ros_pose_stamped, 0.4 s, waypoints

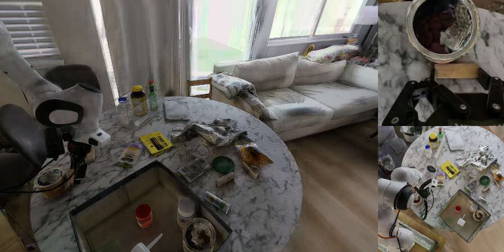R 357 80 9, -39 13 -91, 32 95 0, 76. Camera 232 -527 556, 67 48 -57, 59 -81 1
pose: {position: {x: 0.3574, y: 0.0796, z: 0.0092}, orientation: {x: -0.160, y: -0.964, z: -0.034, w: 0.209}}
gripper: {position: 0.0758}

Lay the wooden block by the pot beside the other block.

pose: {position: {x: 0.3812, y: 0.0810, z: 0.0366}, orientation: {x: -0.176, y: -0.961, z: -0.038, w: 0.208}}
gripper: {position: 0.0356}
